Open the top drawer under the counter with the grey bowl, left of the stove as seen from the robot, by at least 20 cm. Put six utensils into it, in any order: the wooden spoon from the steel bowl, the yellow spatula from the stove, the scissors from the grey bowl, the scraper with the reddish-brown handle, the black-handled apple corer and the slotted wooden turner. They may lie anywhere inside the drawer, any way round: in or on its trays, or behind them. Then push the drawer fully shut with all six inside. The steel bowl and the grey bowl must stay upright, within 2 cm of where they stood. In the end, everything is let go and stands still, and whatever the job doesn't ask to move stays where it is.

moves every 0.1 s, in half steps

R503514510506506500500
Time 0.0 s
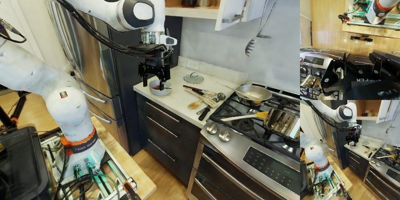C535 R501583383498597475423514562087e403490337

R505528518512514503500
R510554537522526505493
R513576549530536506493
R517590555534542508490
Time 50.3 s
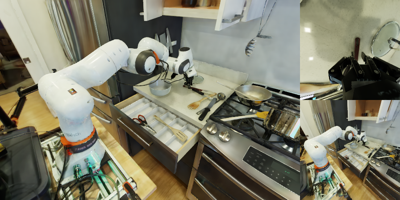C535 R578654511528593523550465579035e480562414

R502510498
R502506496
R500506496
R500506494496500502464
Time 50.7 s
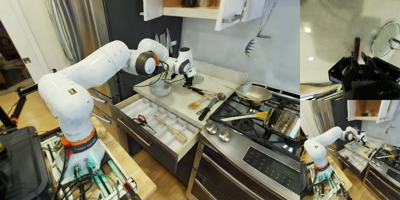C535 R578655511527593523550466579034e480563414

R500504496498500502464
R500504498498500500468
R500502500498500500478
R500502500500500500483
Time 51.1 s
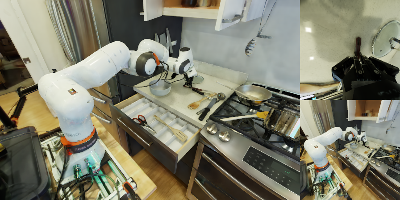C535 R578655510527594522550466580009e480564414

R498504498500500500486
R498506498
R498506498
R498506498
R498506498
R498506498
R498506498
R498506498
R498506498
R498506498
R498506498
R498506498
R498506498
R498506498
R498506498
R498506498
R498506498
R500492502504498496500
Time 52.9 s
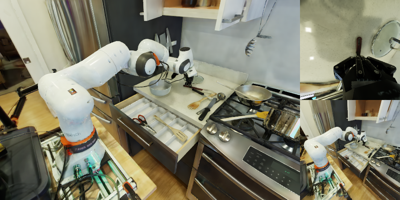C535 R578655511527594522550466580000e480564414

R502476504510496493500
R507476520515496489500
R510476535517494489500
R512476547517492489500
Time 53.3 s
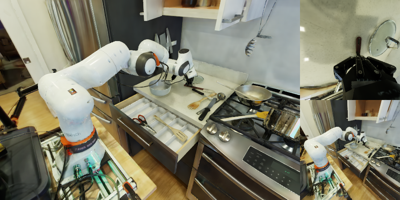C535 R580654513532591528548459578000e480564414

R515478561519492487500
R515478551517492489500
R514480541513492491500
R511488529508494492500
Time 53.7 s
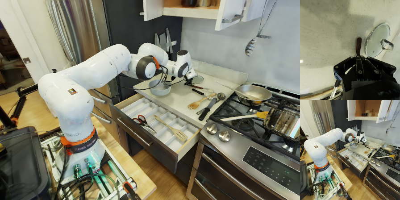C535 R581655517535588533546454576000e480568414

R509492522506494494500
R507500518506494496500
R505508514504494496500
R505508512504494498500
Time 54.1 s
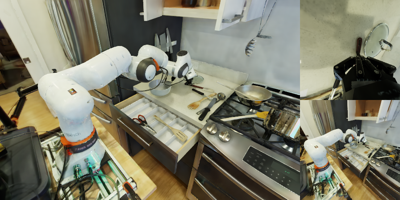C535 R581655519536587534545452575000e480571414

R503508510504494498500
R496508500498490500500
R491508489492486504500
R483508477486480505500
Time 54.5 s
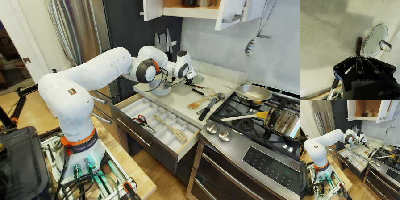C535 R582655519536587534542452577000e480572414

R476510467479476509500
R470510456473474511500
R465510448469474514500
R461508448469472514500
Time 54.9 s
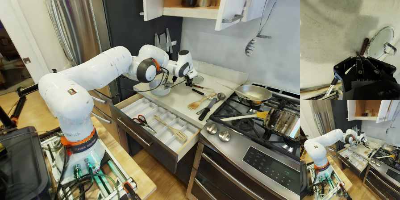C535 R580656515531590529535460585000e481570413

R459502448469472514500
R464500458477478513500
R470500468483486511500
R475486479488490507500
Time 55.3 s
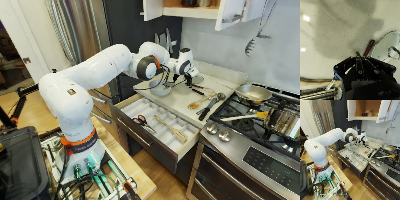C535 R578656511527593523530469590000e481567413

R481470487488492507500
R477452485486494505514
R475434483484494505510
R469418476484496503519
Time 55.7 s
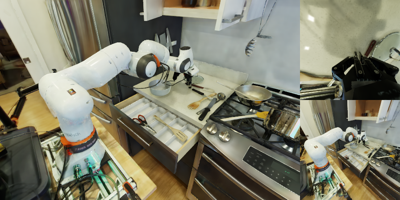C535 R577654510525595519529474592013e481564413

R462410466482498501510
R456408456480498501520
R451408447480500503511
R456426454484502503510
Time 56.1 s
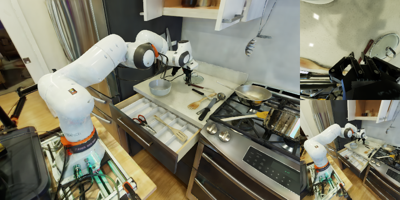C535 R574645507526596512527480594033e478554414

R464444462490502503500
R474462471494500504500
R479472479
R483476485
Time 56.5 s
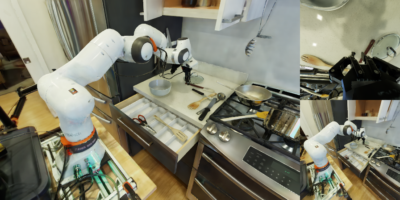C535 R572642504525596509528483594033e477547413

R485474489
R486474493
R488478495
R492490496
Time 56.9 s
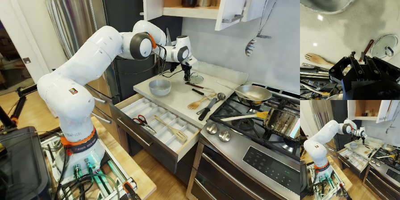C535 R570639503525596509528484595033e476544413

R496500496
R500506498
R504508500
R504504502
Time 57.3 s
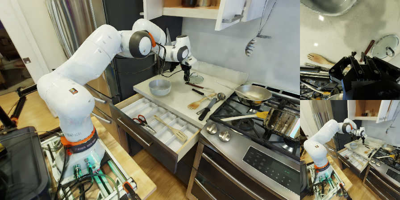C535 R570639502524597508528485595033e476542413

R506502506
R506502506
R506502506
R506502506
R506502506
R506502506
R506502506
R506502506
R504502504
R504502502
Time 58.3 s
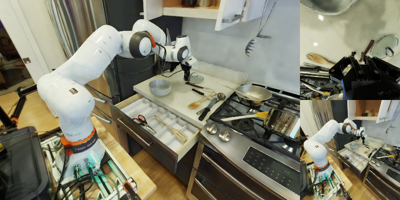C535 R570639502524597509528484595033e476543413

R502502502
hold
hold
hold
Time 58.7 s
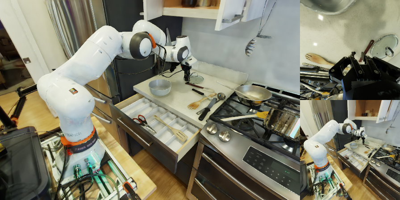C535 R570639503525597509528484595033e476544413

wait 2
R507500490502508502500
R513500481504516502500
R526498467508530506500
R534500458512542509500
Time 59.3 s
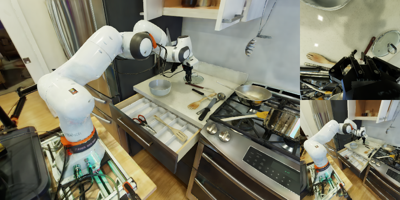C535 R573639501525596508532484593033e476544412

R539500452515550511500
R539498450517554513500
R537498450519556513506
R535498452519556513506
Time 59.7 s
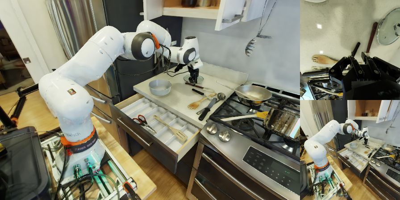C535 R581639492524597509556479580037e480544409

R530498460517550513505
R524498465515544513500
R517498475513538511500
R513498481512532509500
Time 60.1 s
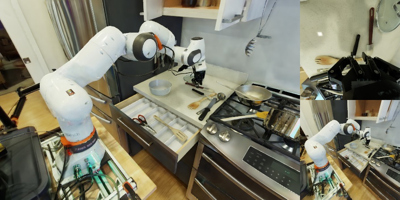C535 R587639485522597511571477567040e482544407

R507498486510528509500
R505500490510524509500
R500500494508520506500
R500500496508516506500
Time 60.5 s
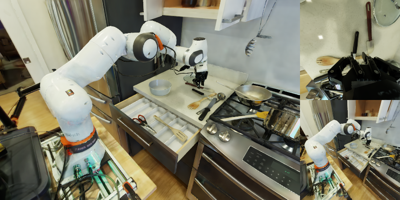C535 R589639483521597511577476560040e483544406

R498500498506514506500
R496500502506510506500
R494500502506508504500
R494500504504508504500
R494500504504508504500
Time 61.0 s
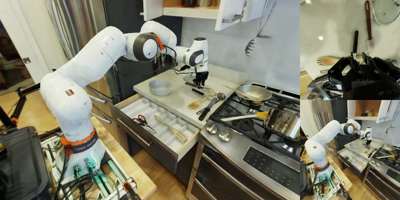C535 R589639482521597511578476558040e483544406

R494500504504508504500
R494500504504506504500
R496500502
hold
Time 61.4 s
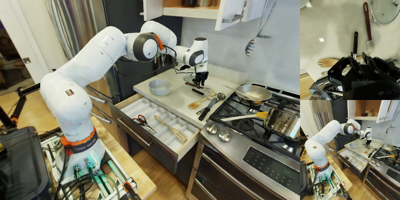C535 R588639483520597513580477555040e483544406

hold
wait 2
R506518504500500498500
R512538507502500496500
R517556511
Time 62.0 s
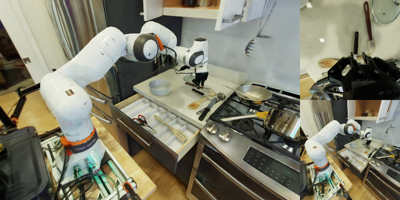C535 R588640483519597512581477555040e483544406

R521564513502500494500
R525560515504500492500
R527550515504500492500
R525540515504500492500
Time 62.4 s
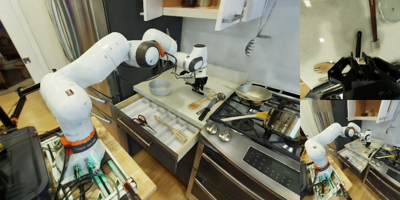C535 R589649484519597512581477555040e485552407

R523528513504500494500
R521522513504500494500
R519516511504500494500
R518516509504500494500
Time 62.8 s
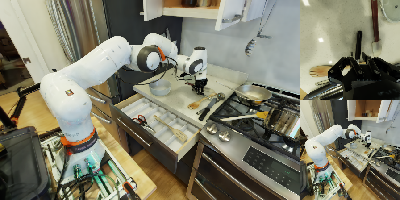C535 R590653484520597512580477555040e486556407

R516518509504500496500
R514520507
R512518507
R512514507
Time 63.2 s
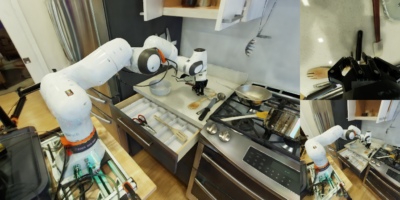C535 R591655485520597512580476554040e486559407

R510508507
R510504507
R510502507
R510502505504500496460
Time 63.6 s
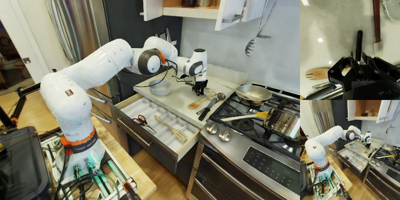C535 R591655485521597512580476554038e486559407

R508502504504500496460
R506504504502500498463
R502504502502500498473
R500502502502500500478
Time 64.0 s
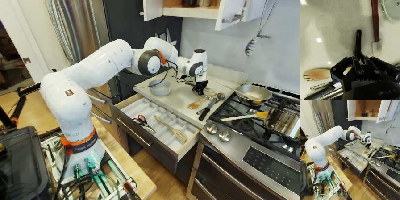C535 R592655485522597514580474554021e486560407

R498502502502500500478
R496502500500500500478
R496502500
R496502498
R496502498
R496502498
R496502498
R496502498
R496502498
R496502498
R496502498
R496502498
R496502498
R496502498
R492478494
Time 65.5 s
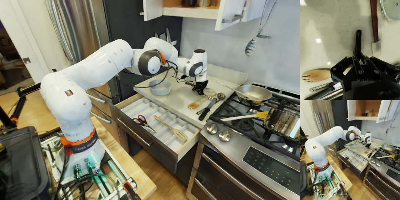C535 R592655486523596514580473554021e486559407

R488452491
R464422468498498502490
R439394447498496502490
R408396417498494502490
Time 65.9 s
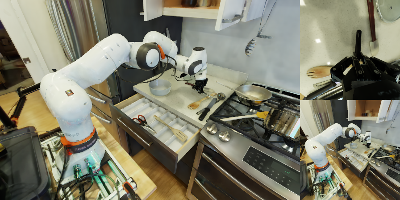C535 R591648485525595516579470553021e484550406

R380414389496492504490
R344466354491492512490
R306538315483492519490
R279600290479492525490
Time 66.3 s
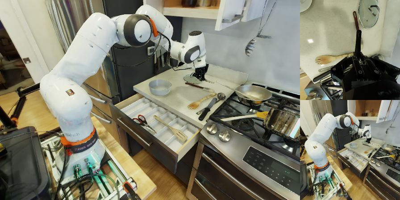C535 R586623481533591524574459553021e476525401

R261634277474494529490
R247640286476494529490
R246620306479492525490
R251584353483490519490
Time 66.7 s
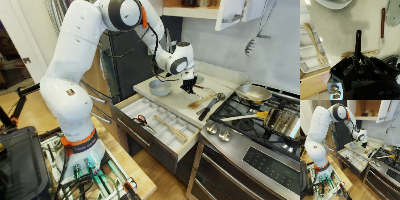C535 R559639459524596517577471557021e468511394

R273542398489490511490
R308498462496490504490
R335474505500492500490
R356468536502494498490
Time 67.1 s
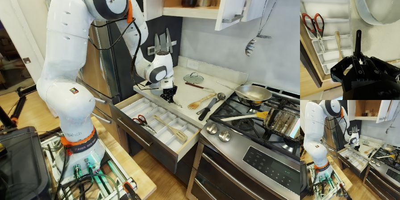C535 R527647452518597514575477562021e457503392

R369474553502496496490
R379480562502496496490
R384486568502496496490
R388494570502496496490
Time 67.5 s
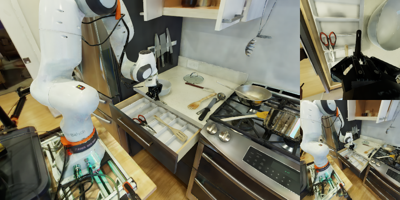C535 R504648461517597515573478565021e447500395

R392500574502496496490
R402524573502496494490
R414548576502496494490
R446586565500496494490
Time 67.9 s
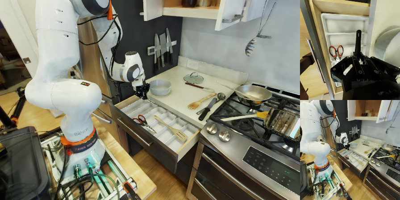C535 R484653469516597516571478567021e439502401

R473616559500496494490
R505622552500496494490
R525620551
R533600550
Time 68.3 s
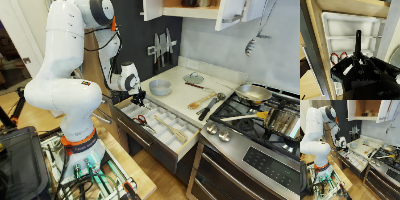C535 R478668470517598514569478569021e438512412

R536582548
R534560546506502498490
R530546546506502498490
R526534543506502500490
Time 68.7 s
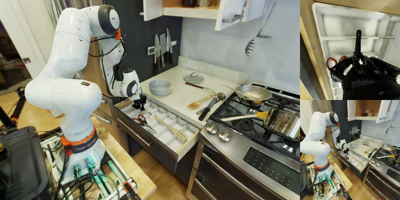C535 R480680471518597514569477569021e441521419

R524526541
R524516539
R524508537
R524502537
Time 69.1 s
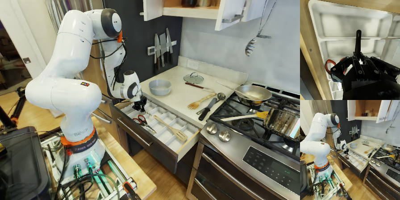C535 R480682471517597515569478569021e442524421

R524498537
R524498537
R520498531
R515502519
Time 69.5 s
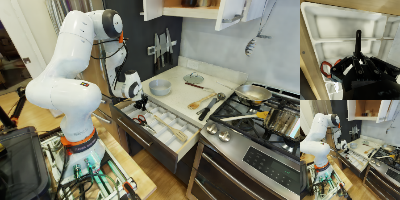C535 R482682475518597517569475568021e444525421

R506504508
hold
R496502496
R496498496
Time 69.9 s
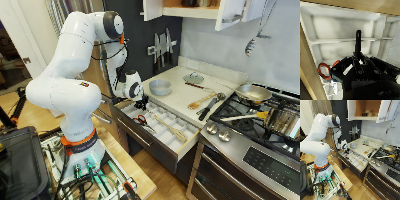C535 R483683476518597517569475568021e444526422

R498496496
R498496496
R498496498
R500494498
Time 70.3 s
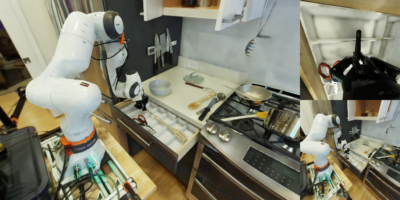C535 R483683476517597517569476568021e444526422

R500494498
R500494498
R500494498
R500494498
R500494498
R500496498
R500496496
R500498496
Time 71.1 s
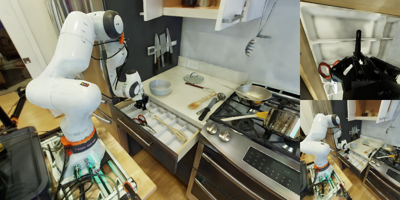C535 R483682476517597517569476568021e444526421

R498500496
R498500496
R498500496500500498515
R498500496500500498515
R500500496500500498515
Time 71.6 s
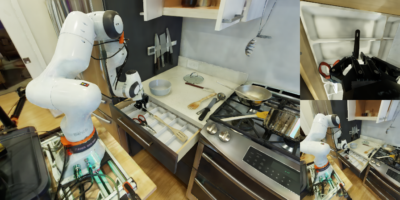C535 R483682476518597516569476568032e444526421

R500498498500500500508
R500498500
hold
hold
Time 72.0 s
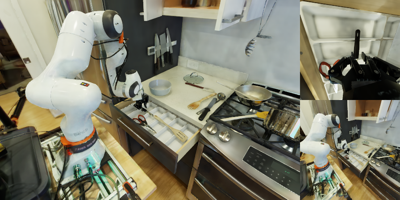C535 R483682476518597516569476568036e443524421

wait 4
R500476494
R499450486
R501404476
R502368466
R520346461498500500489
